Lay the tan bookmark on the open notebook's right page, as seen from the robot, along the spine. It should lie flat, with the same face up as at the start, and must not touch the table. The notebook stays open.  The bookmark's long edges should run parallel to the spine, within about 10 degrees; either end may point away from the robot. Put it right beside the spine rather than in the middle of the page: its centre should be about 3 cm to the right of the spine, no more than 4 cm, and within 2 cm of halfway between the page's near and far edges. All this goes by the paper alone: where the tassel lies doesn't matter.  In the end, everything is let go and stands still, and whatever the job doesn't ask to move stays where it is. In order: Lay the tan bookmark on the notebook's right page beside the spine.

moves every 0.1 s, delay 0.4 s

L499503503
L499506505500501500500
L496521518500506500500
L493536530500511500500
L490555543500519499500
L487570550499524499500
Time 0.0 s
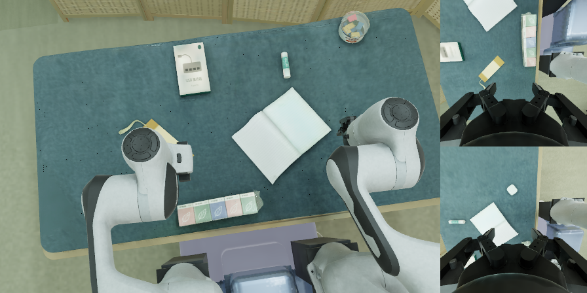C579 R584757296499600498509498400085e599669180 L462757280498600497509497400085e475669165

L486579553498530499500
L486583554497533499500
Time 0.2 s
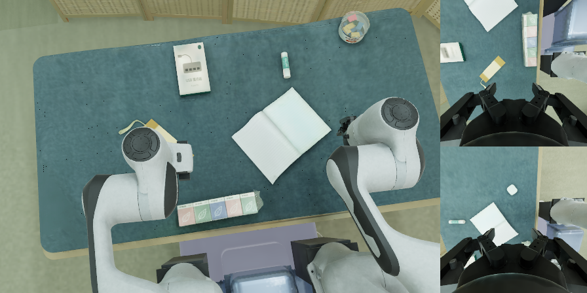C579 R584757296499600498509498400085e599669180 L462760285498600499503499400085e474667169

L487584554497535500500
L486584554498535500500
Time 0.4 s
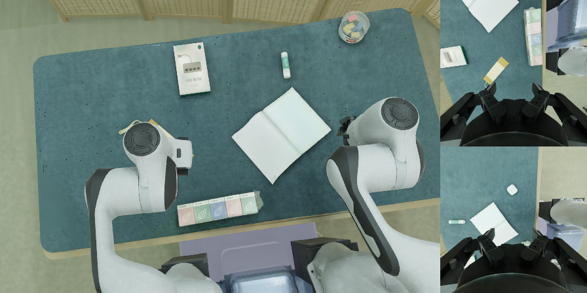C579 R584757296499600498509498400085e599669180 L460769292498600501492501400085e473664179

L487584550499533500500
L488585546499531500500
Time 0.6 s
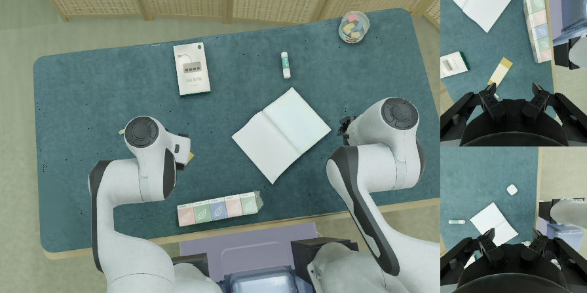C579 R584757296499600498509498400085e599669180 L459780298499600501476501403085e470662193

L492579537499525499500
L494572530499520499500
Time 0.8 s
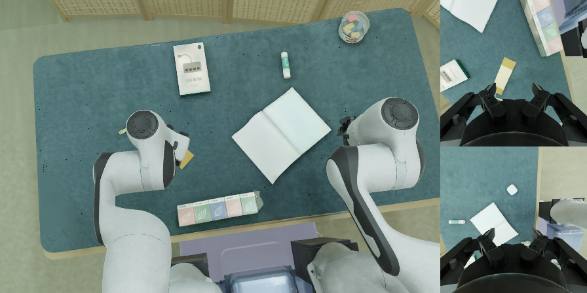C579 R584757296499600498509498400085e599669180 L457789303499600501463500407085e469662204

L496558522499513499500
L497547516500508499500
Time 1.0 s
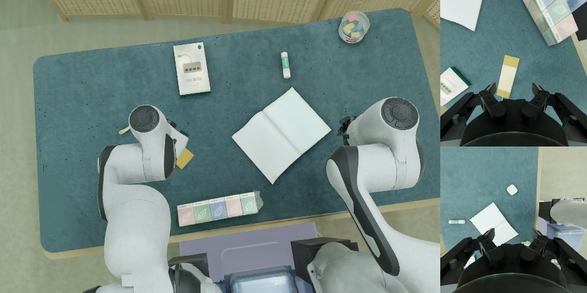C579 R584757296499600498509498400085e599669180 L456800309499600501449500414085e468665218

L499531512500504499500
L500519508
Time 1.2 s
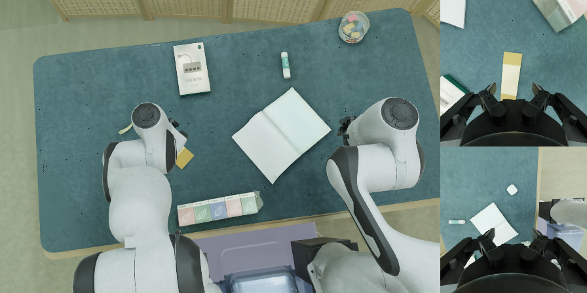C579 R584757296499600498509498400085e599669180 L454813314499600500439499421085e468669232

L500510506
L500505505
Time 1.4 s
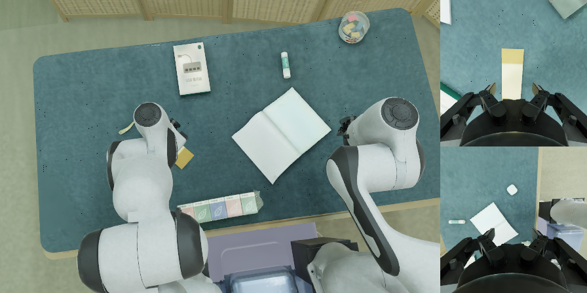C579 R584757296499600498509498400085e599669180 L454818315499600499436499423085e467672237

L501504504
L501504503
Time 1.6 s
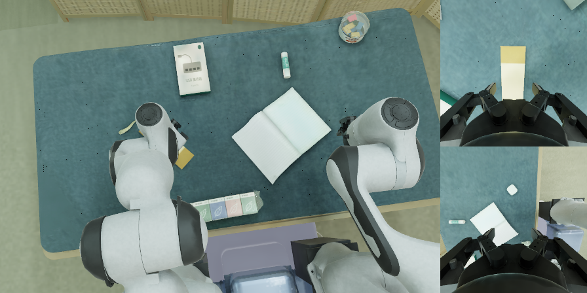C579 R584757296499600498509498400085e599669180 L454822316499600499435498424085e467674241

L500504502
L500504502
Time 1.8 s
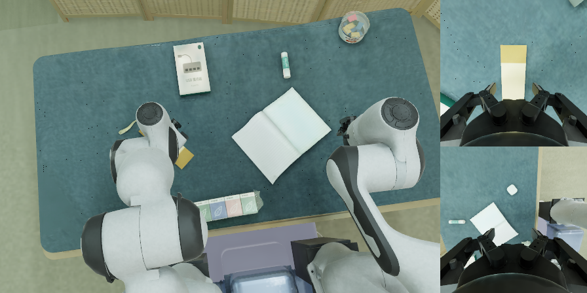C579 R584757296499600498509498400085e599669180 L454822316499600499435498424085e467674241

L500503501
hold
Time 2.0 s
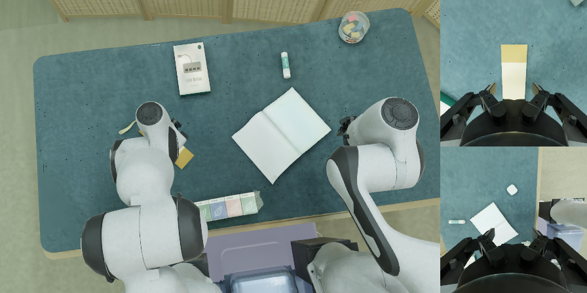C579 R584757296499600498509498400085e599669180 L454822317500600499435499424085e467674241

hold
hold
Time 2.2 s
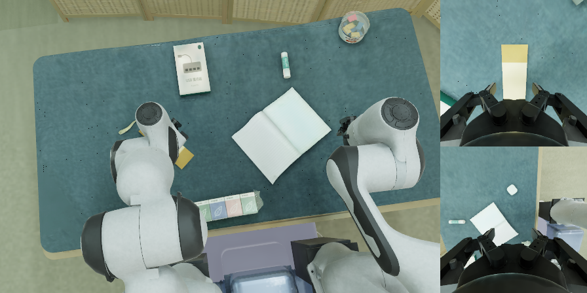C579 R584757296499600498509498400085e599669180 L454823317500600499435500424085e467674242

hold
hold
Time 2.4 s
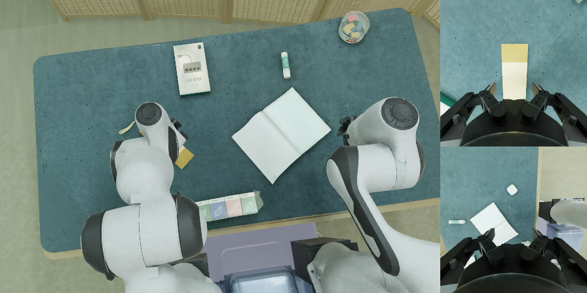C579 R584757296499600498509498400085e599669180 L454823317500600499435500424085e467675242

L498503500
L497506501
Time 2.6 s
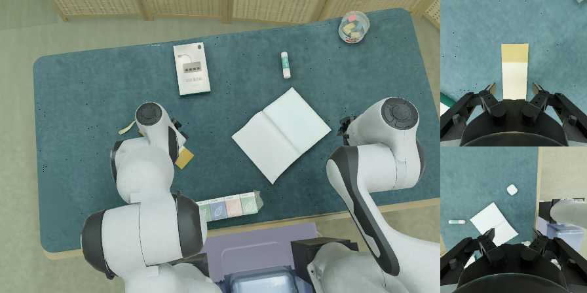C579 R584757296499600498509498400085e599669180 L454824317500600500435500424085e467675242

L496511501501501500500
L496514501
L497515501
L499515501
L500512501
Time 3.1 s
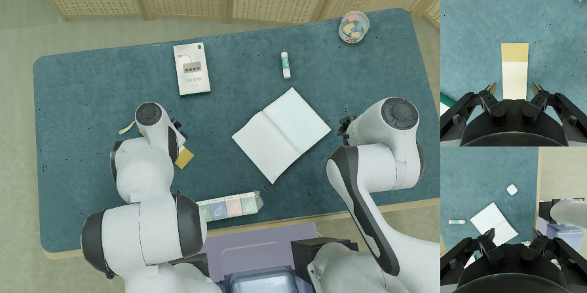C579 R584757296499600498509498400085e599669180 L454824317500600500434500424085e467675243

L500509502
L500505501
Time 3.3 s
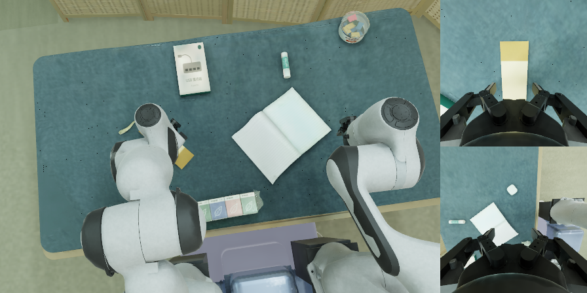C579 R584757296499600498509498400085e599669180 L453826317500600500434500425085e466676244

L500502501
hold
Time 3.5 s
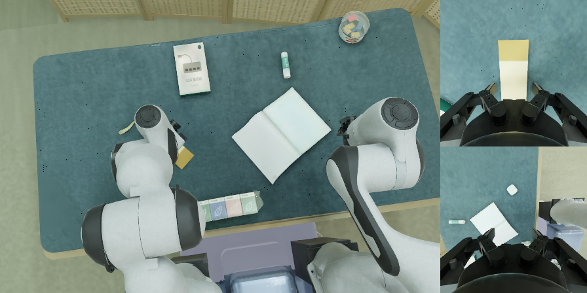C579 R584757296499600498509498400085e599669180 L453828317500600500434500425085e466677246

hold
hold
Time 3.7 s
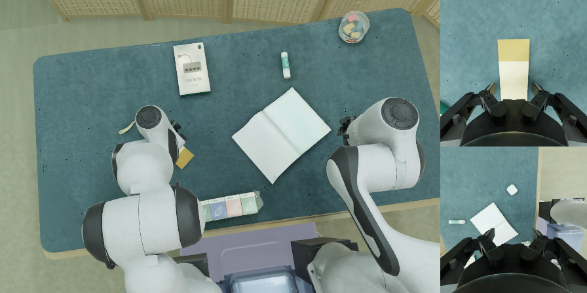C579 R584757296499600498509498400085e599669180 L453829317500600500434500425085e466678247

L500500500500500500460
L500500500500500500460
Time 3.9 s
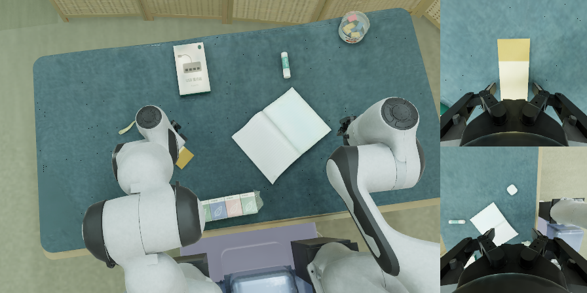C579 R584757296499600498509498400085e599669180 L453829317500600500434500425085e466678247

L500501500500500500460
L500500500500500500468
L500501500500500500477
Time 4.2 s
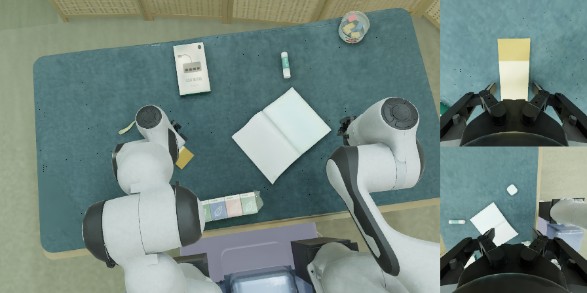C579 R584757296499600498509498400085e599669180 L453829318500600500434500425082e466678247

L501501500500500500480
L501501500500500500480
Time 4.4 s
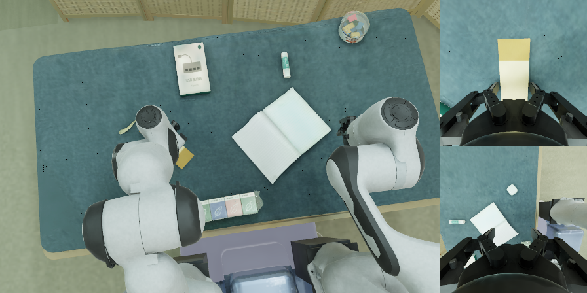C579 R584757296499600498509498400085e599669180 L453829317500600500434500425065e466678247

L500501500500500500480
hold
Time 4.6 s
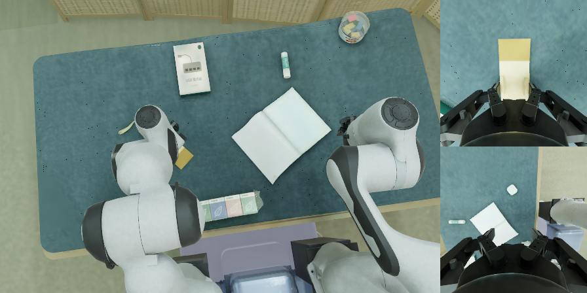C579 R584757296499600498509498400085e599669180 L453829318500600500434500425061e466678247

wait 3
L500497500
L500493500
L504473500
L508454501
L526438502
L544427501
L564434500498501501490
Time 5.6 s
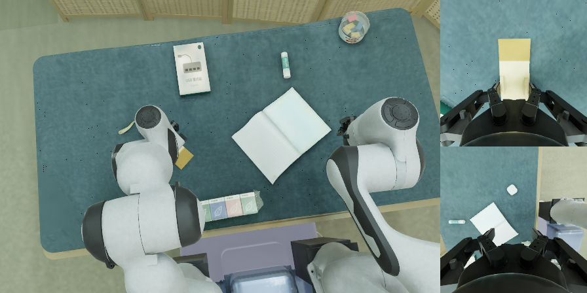C579 R584757296499600498509498400085e599669180 L453828318500600501434501425061e466677246

L576444499498501501490
L582460499497502502490
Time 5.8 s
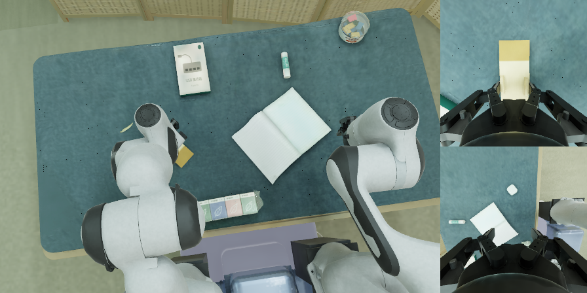C579 R584757296499600498509498400085e599669180 L454823320501600502433502425061e467675243

L581472499497502503490
L579482501497502503490
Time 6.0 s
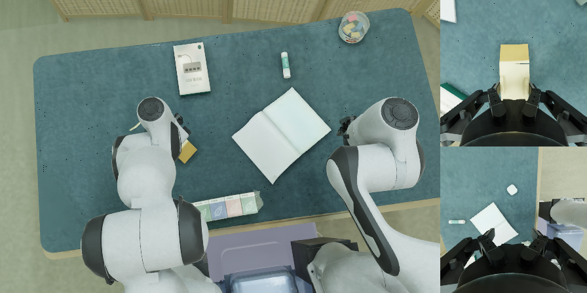C579 R584757296499600498509498400085e599669180 L462813322502600502433503426061e469672237

L577486503497502503490
L576491506497502504490
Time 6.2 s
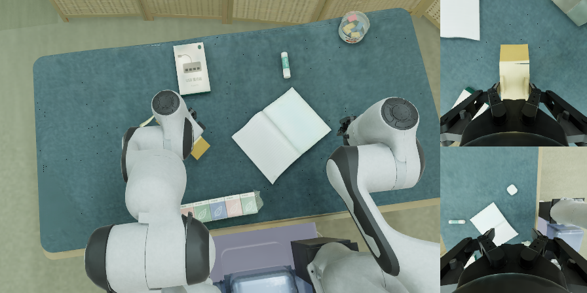C579 R584757296499600498509498400085e599669180 L476807323503600503431504428061e472669233

L576495509497502504490
L576500511497501504490
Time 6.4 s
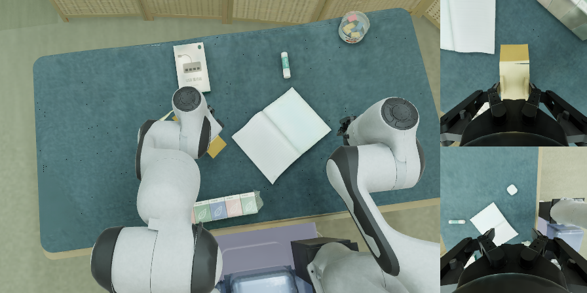C579 R584757296499600498509498400085e599669180 L490804324503600502429504430061e475669231

L577503513498501504490
L577507514498501505490
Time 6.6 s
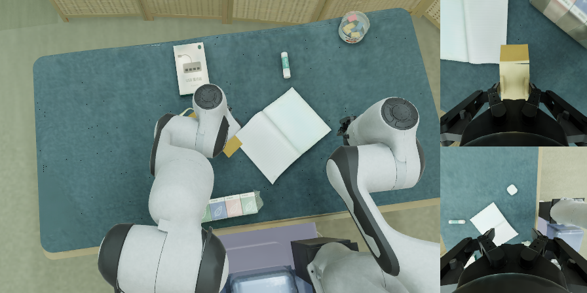C579 R584757296499600498509498400085e599669180 L503802324504600502427504432061e478669232

L577510515498501505490
L576515516498501505490
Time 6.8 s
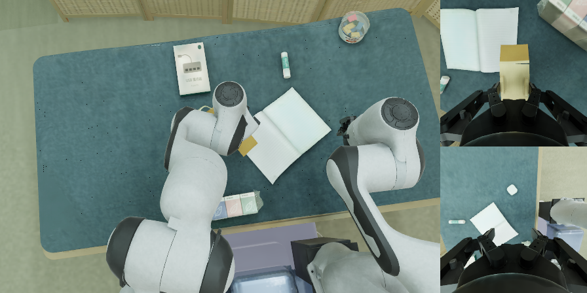C579 R584757296499600498509498400085e599669180 L516801326504600502425504433061e481671234

L575519517498500505490
L565525516498499505490
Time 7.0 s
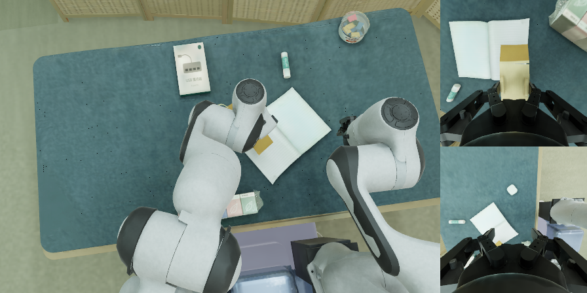C579 R584757296499600498509498400085e599669180 L529801327504600502424505435061e485673237

L555530516499499505490
L537534514499498505490
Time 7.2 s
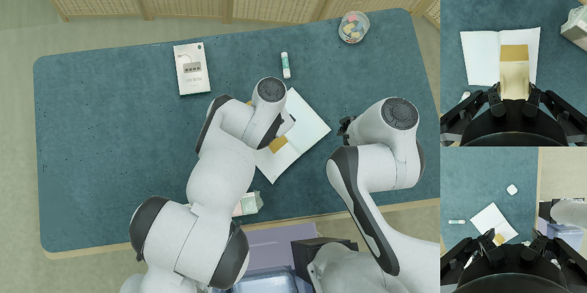C579 R584757296499600498509498400085e599669180 L541803328505600501423504437061e489676241

L523536512499498505490
L509533510500497505490
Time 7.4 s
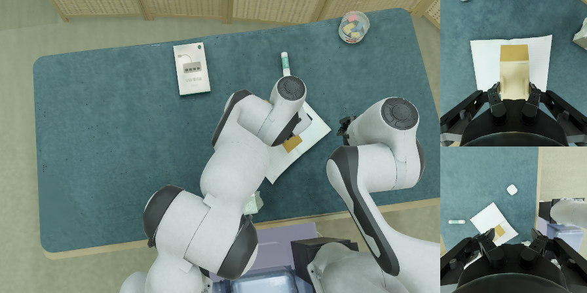C579 R584757296499600498509498400085e599669180 L556807330505600500422504438061e495682247

L502529509501497505490
L498521508502497505490
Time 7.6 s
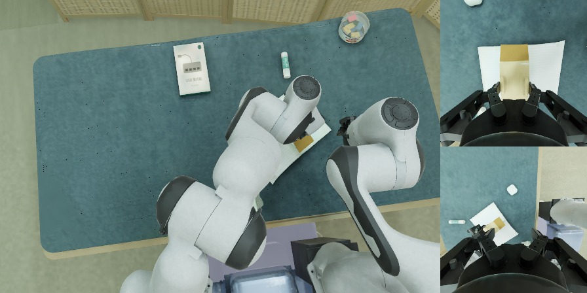C579 R584757296499600498509498400085e599669180 L562811330505600500421504438061e498686250

L498515508502498505490
L497508507503498504490
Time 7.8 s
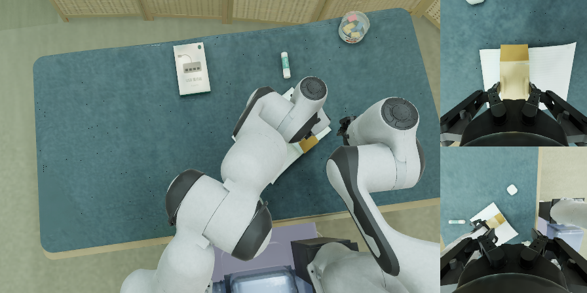C579 R584757296499600498509498400085e599669180 L565816331505600498421502438061e500690253

L497503507503498504490
L497500506503498504490
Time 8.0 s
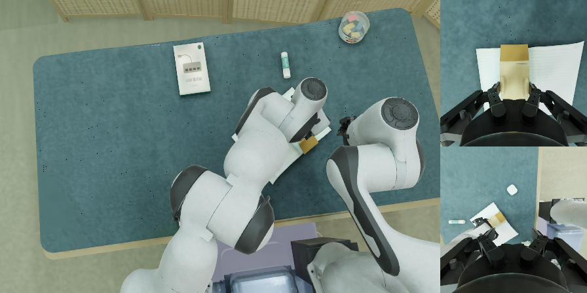C579 R584757296499600498509498400085e599669180 L565822331504600497422501438061e501693255

L496498506503498504490
L496498505503498504490
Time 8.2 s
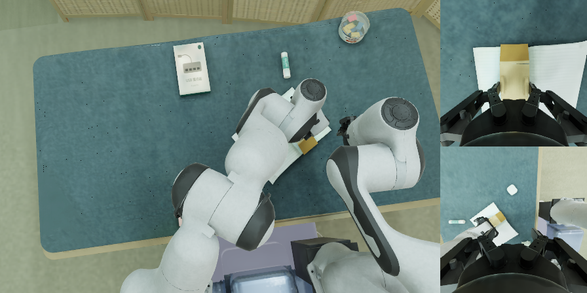C579 R584757296499600498509498400085e599669180 L565823331504600497422501438061e502695256

L496498505503498504490
L496499504503498504490
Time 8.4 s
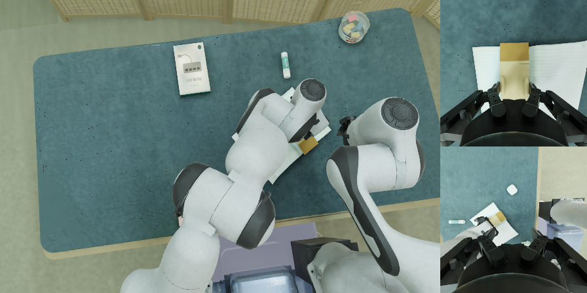C579 R584757296499600498509498400085e599669180 L565824332504600497422501438061e502695256

L497499502502498503490
L498499501
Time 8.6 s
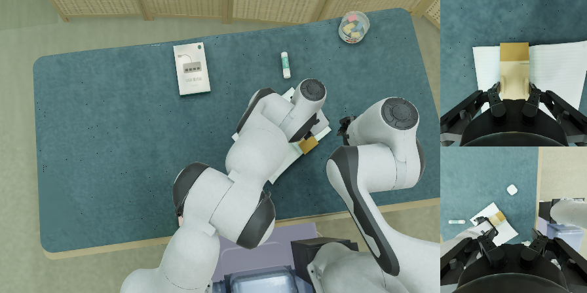C579 R584757296499600498509498400085e599669180 L565823332503600497422501438061e502695256

hold
hold
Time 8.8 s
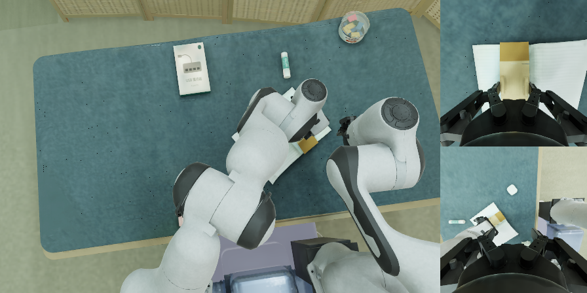C579 R584757296499600498509498400085e599669180 L565823333502600499422501437061e502695256

hold
hold
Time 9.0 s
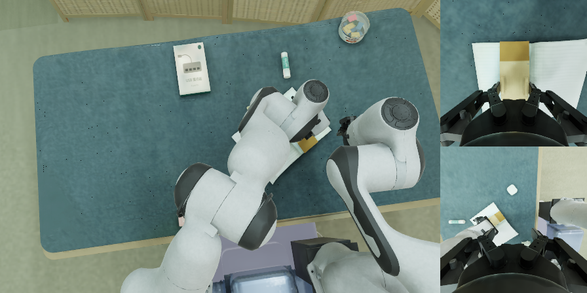C579 R584757296499600498509498400085e599669180 L565823333500600500423500437061e503695256

hold
hold
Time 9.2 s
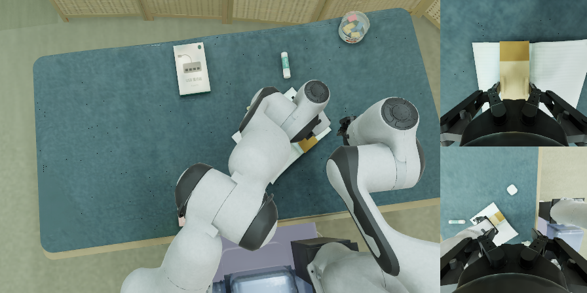C579 R584757296499600498509498400085e599669180 L564823333500600500423500436061e503695256

L500499498
hold
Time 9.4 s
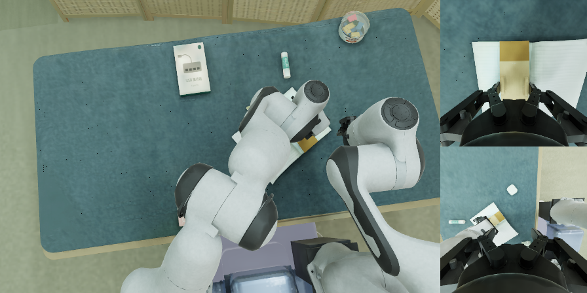C579 R584757296499600498509498400085e599669180 L564823333500600500423500436061e503695256

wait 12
L497500499
L495502498
L493503497
L491504496499501500490
L491504496
L492503497
L494501498
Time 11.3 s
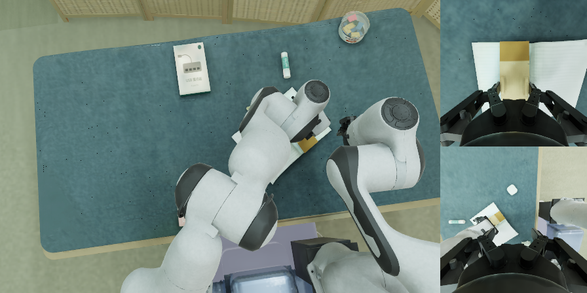C579 R584757296499600498509498400085e599669180 L564823333500600500423500436061e503695256

L496500498
L497500499
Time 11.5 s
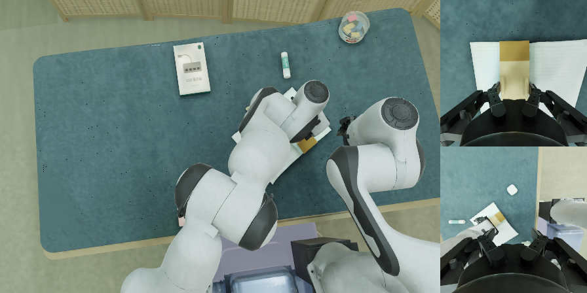C579 R584757296499600498509498400085e599669180 L563824332499600499423499436061e503695256

L497500499
hold
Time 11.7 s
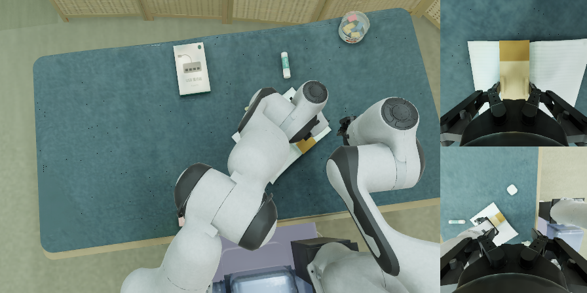C579 R584757296499600498509498400085e599669180 L563824332499600499423499436061e503695256

hold
hold
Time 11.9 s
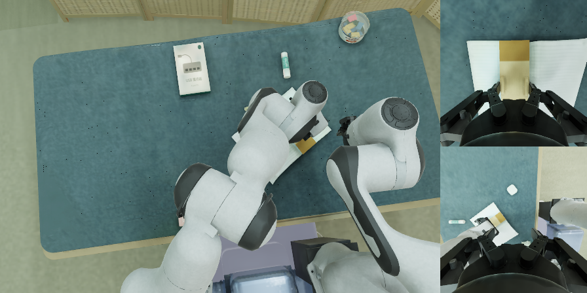C579 R584757296499600498509498400085e599669180 L562824332499600499423499436061e502694256

L502501501
L502501501
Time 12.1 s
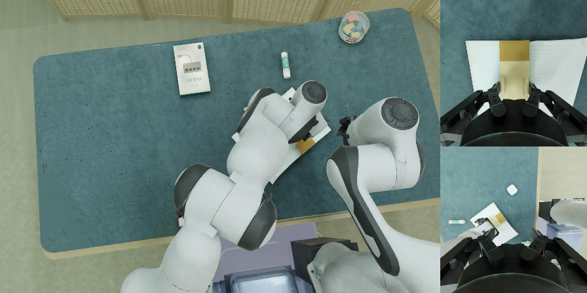C579 R584757296499600498509498400085e599669180 L562824332499600499423498436061e502694256

L502501501
hold
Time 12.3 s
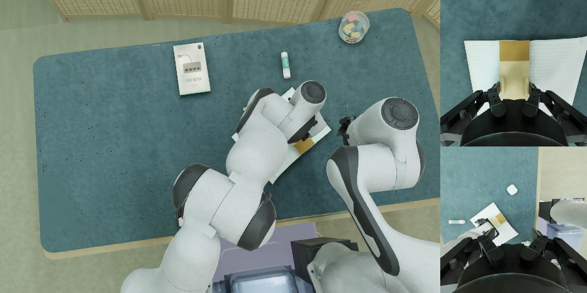C579 R584757296499600498509498400085e599669180 L561824332499600499422498437061e502694256

hold
hold
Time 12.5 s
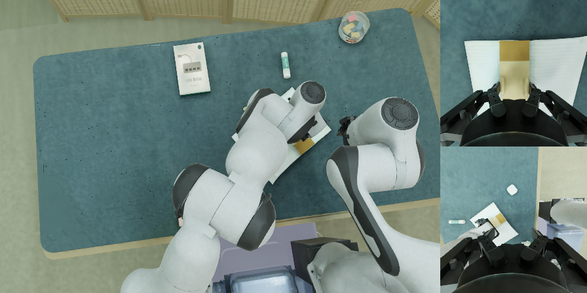C579 R584757296499600498509498400085e599669180 L562824332500600499422499437061e502694256

L500501501500500500524
L500501501500500500524
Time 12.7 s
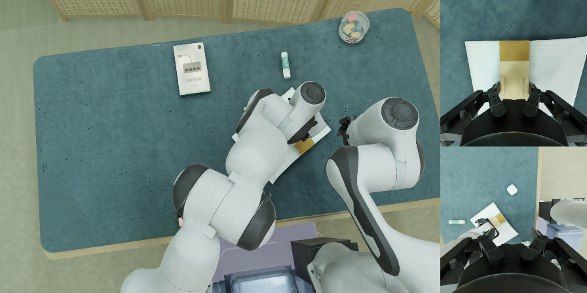C579 R584757296499600498509498400085e599669180 L562824332500600499422499437061e502694256

L500501501500500500524
L500501501500500500516
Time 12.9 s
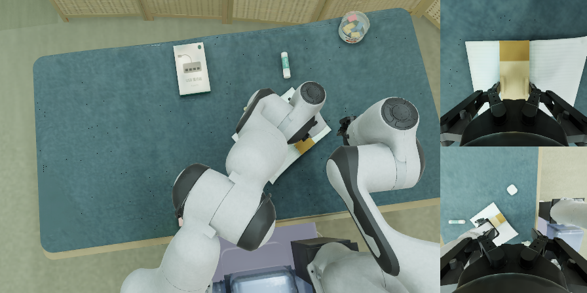C579 R584757296499600498509498400085e599669180 L562824332500600499422499437061e502694256

L500501501500500500508
hold
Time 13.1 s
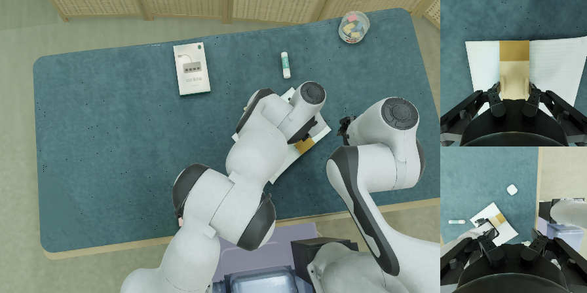C579 R584757296499600498509498400085e599669180 L562824332500600499422499437069e502694256

hold
hold
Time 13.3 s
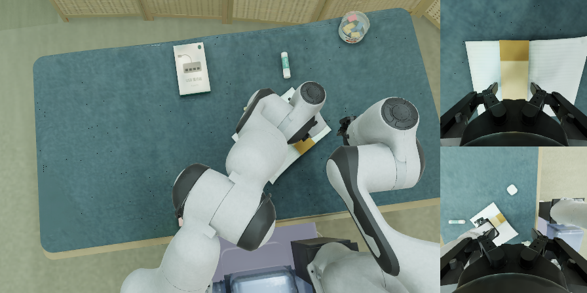C579 R584757296499600498509498400085e599669180 L562824332500600499422499437085e502694256

hold
hold
